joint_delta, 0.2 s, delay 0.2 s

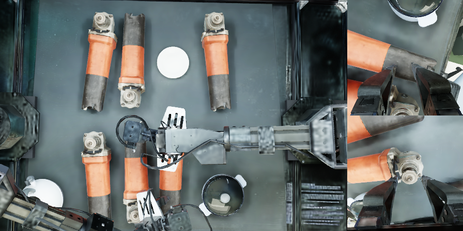R joints 2 19 -3 0 73 13, -26 -31 110, -1 0 -100, 99 -16 -1, 41. L joints -33 28 -3 31 48 -68, -215 -22 76, 16 -48 -86, -95 -31 0, 25. Camera 1 -8 852, 5 -3 -100, 1 -100 3

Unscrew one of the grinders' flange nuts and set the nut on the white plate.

R499499501499500498459 L501505513505487489499
